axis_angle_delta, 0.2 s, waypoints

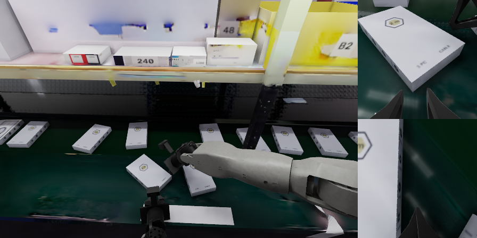R 662 109 38, 33 43 -84, 75 -66 -4, 0. L 517 157 27, 89 15 -43, 16 -99 -1, 27. Base. Camera 156 59 717, 78 1 -62, 1 -100 0

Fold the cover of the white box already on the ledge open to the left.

right position: -0.3 0.0 -0.8; rotation: -0.52 0.80 0.28 0.4
left position: 0.3 0.0 -0.3; gripper: 2.7
base: 0.0 0.0 0.0
